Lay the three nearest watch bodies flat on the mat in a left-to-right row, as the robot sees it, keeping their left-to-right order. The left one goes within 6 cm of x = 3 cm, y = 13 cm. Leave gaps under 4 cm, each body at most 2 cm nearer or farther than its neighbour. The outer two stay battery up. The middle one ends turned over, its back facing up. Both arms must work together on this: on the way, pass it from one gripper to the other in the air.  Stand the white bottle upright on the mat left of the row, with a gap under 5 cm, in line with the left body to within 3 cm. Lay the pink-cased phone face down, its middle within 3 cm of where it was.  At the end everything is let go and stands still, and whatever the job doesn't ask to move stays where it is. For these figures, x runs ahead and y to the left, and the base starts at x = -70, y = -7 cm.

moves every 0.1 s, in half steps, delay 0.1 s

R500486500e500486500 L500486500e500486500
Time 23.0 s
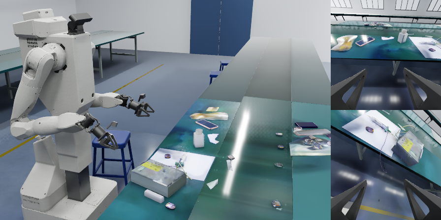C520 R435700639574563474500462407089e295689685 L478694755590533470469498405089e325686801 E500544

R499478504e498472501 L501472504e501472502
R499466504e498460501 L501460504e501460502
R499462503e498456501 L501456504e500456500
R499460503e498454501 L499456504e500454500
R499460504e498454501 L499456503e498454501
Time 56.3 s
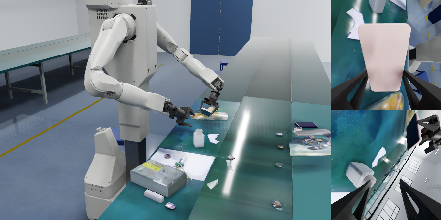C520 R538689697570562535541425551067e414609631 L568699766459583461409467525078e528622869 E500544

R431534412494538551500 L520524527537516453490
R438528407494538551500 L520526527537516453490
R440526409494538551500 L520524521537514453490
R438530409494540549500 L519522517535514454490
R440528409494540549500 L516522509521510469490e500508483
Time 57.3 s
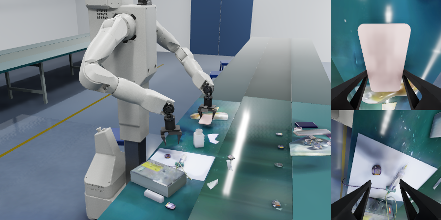C520 R507705654504600500600496501067e411602627 L572713775498600500405498532078e531621867 E500544

R487536492501506508500 L505504496
R496524499 L508498497
R499514503 L506496498
R498510501 L508496497e490510497
R498506501 L506498498e490508497
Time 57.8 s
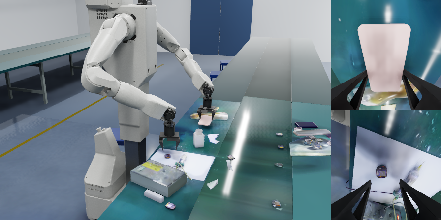C520 R506711653500600500600500498067e413605629 L573713775499600500405499533078e530622867 E500544

hold
L490504501
hold
L508494499
L508494497
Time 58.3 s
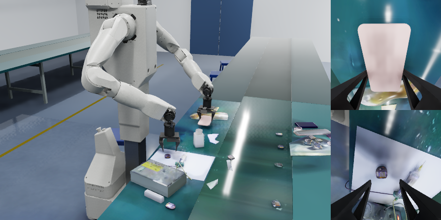C520 R506712653500600500600500498067e413606629 L572714775499600500405499533078e529623867 E500544

hold
hold
hold
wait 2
R491514505500498500500 L500512494
R481530511500494500500 L499524485
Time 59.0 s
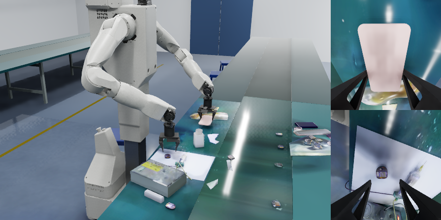C520 R506712653501600500600499499067e413606629 L572714774500600500406500533078e529624866 E500544

R479540512 L497532484
R484540510 L493532487
R499526503 L492526494
R504514501 L496516499
R504506499499500498485 L498508501
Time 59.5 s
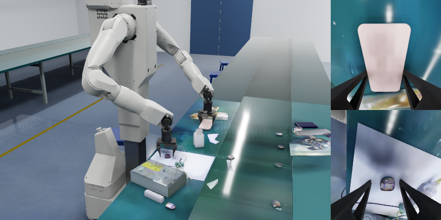C520 R502721655500600501600500501067e413609631 L572721772499600500406499533078e528626862 E500544

R504504499499500498485 L500506500e487512494
R508502497499500496460 L501502497500500500514e489510493
R512500498501500496460 L499500496500500500513
R512500498500500494460 L488504502501500504512
R511498500500500494467 L492502501
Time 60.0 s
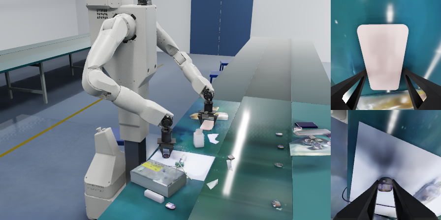C520 R501721655498600500600502501034e413610631 L574721772501600500406501533089e527628862 E500544

R508498499501500496467 L496500499
R510498499501500496467
R510498499
R510498499
R510498499
R510472499 L498480501
R511444500 L498460501
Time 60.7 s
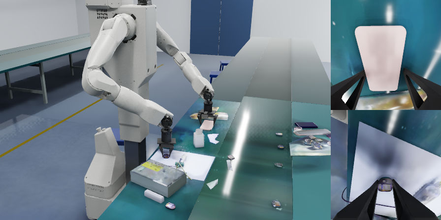C520 R501721655499600501600501501034e412608631 L573721772500600500405500533090e527627863 E500544

R518424521513500493490 L492434494497504497484
R525416534525500493490 L494420489493508492483
R537428563544496491490 L491432486479520478491e472486554
R544438588558494490490 L485450480467530467500e450494568
R550444601564494490490 L462466477460536465500
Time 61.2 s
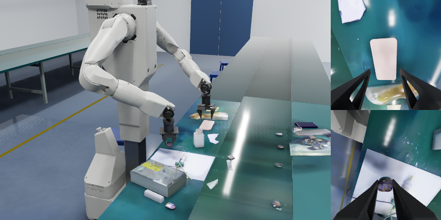C520 R508703668505595530600494503034e412605629 L574703764515598484412520543072e525624870 E500544

R551448603564494490490 L430484487465538474500
R553448602564496488490e517550530 L441480483465536472500
R554446604564496488490e520560538 L460468478463534468500
R550448607564496490490 L464464477465534466500
R543454610565494492490 L464464475465536466500
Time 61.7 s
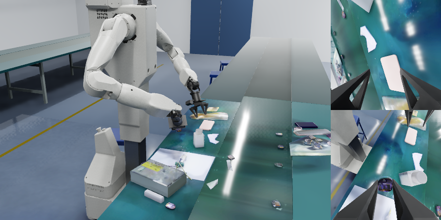C520 R521690693510564576598483502034e416615635 L560697756527580446439558555073e514622884 E500544

R550448607566494489490 L461464473463536468500
R556444605566494488490 L453472476466536470500
R557444595560496490490 L458472477465534468500
R552448588554496490490 L461468473463534468500
R538462561538498493490e532552561 L463468473463534468500
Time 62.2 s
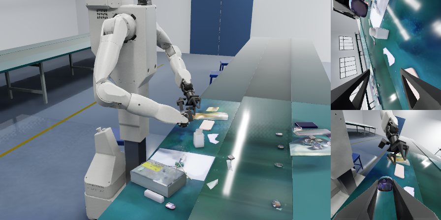C520 R531678717508514599597476495034e425630648 L550686746524547415478588542073e510620889 E500544

R527474541524498496490e520538550 L464472475465534468500e486510496
R518480528518500498490 L463470473465536468500e489516487
R509488520515500499490 L460472472465534468500
R506492511508500499490 L462468465463534468500
R503494503 L464470464464534470500
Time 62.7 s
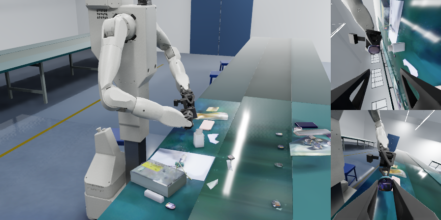C520 R536674724508500600596474493034e430638656 L539679740504512401514598512073e508623887 E500544

R502494499 L482478466476522479500
R501494497 L492482465486512486500
R501494497e495506510 L496486472494506494500
R500494500e494506513 L500490477
R501498504 L501496485
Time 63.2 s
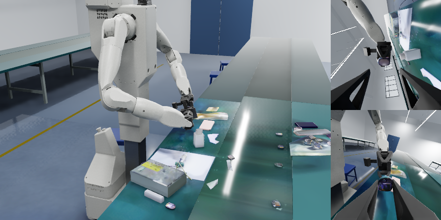C520 R536673723508499600596473492034e430638657 L536675733492500400525597498073e510627881 E500544

R495502504 L501498491
L502498495
R503496497 L504496499
L504496501
L504496501
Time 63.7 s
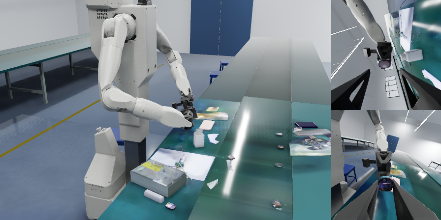C520 R536674724507499600596474493034e430639658 L535676732492500400525597498073e510628880 E500544

L504496501
L504498501
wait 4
B501495500
B502490500
B503486500
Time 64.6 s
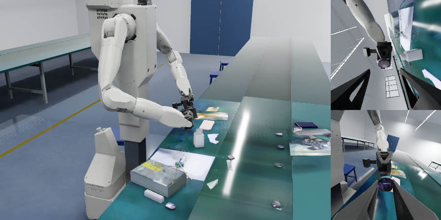C520 R536674724507499600596474493033e429639657 L536676732492500400526597498073e510628879 E500544

B504482500
B504481499
B505481500
B505481500
B505481500
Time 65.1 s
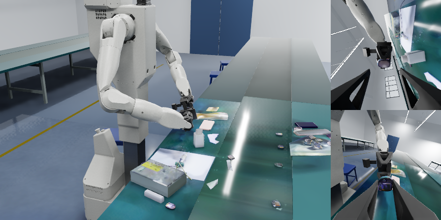C520 R535674718507499600596474493033e428639652 L535676726492500400526597498073e509628874 E500544

B505481500
B504480500
B504480500
B504480500
B505481500
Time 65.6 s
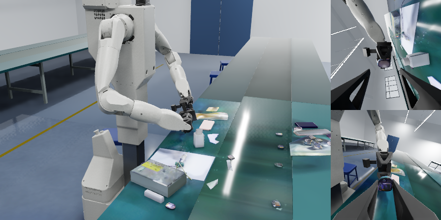C520 R533674712507499600596474493033e427639646 L534676720492500400526597498073e508628868 E500544

B505481500
B505481500
B505481500
B504481500
B504481500
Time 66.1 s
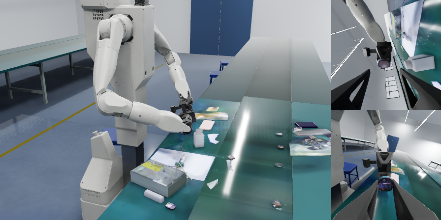C520 R532674707507499600596474493033e426639641 L533676714492500400526597498073e507628862 E500544

B504481500
B505480500
B505480500
B505480500
B505481500
